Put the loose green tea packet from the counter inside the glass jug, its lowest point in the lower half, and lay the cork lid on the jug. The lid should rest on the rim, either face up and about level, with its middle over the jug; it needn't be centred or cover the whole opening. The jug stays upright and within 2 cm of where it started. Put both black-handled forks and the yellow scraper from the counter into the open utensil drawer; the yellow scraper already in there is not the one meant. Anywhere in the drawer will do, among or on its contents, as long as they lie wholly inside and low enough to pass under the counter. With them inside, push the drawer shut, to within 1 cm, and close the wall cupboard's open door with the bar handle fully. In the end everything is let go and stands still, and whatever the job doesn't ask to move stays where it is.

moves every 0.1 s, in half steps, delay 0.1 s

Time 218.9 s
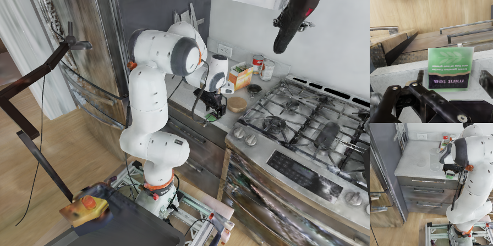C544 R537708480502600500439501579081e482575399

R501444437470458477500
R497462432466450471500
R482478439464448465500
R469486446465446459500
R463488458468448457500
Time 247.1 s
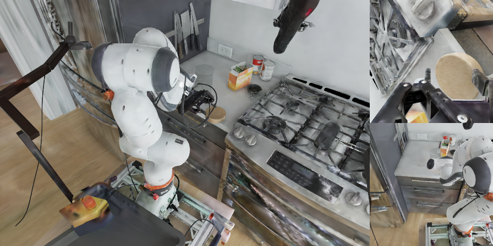C544 R531689468576565509435576501063e467572373

R452542496507466442500
R456554505510466443500
R456568515511466444500
R457582522513466448500
R456594528513466450500
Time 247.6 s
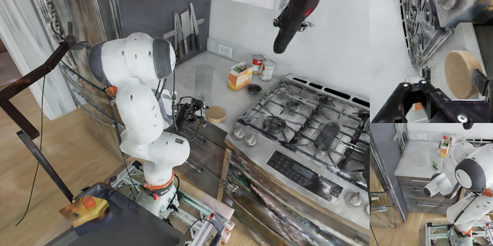C544 R526691466592526529475597495063e465573384

R460598527511470462500
R462600523508476471500
R470588520505486486500
R477572512500494497500
R483554508
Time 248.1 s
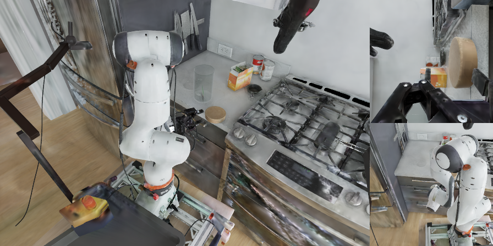C544 R522698469589498545503600500063e470581417

R488540504499500506500
R488530501500500507500
R489530498500500507500
R490528497498500507500
R492524496
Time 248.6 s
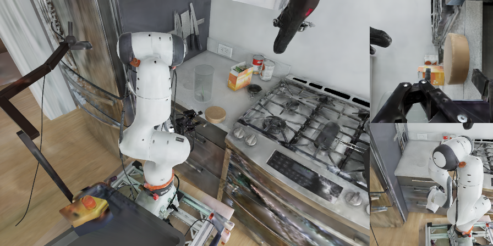C544 R521702470589498546502600501063e471585423

R496516498
R499510498
R502504499
hold
hold
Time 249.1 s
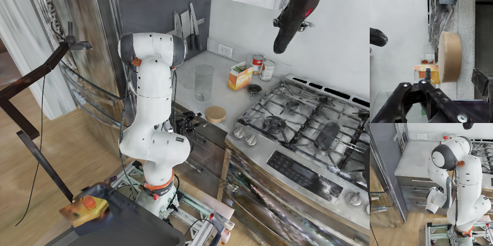C544 R520704470589499546501600500063e471586425

hold
R502498496
R503498498
R503496498
R503496498
R503496498
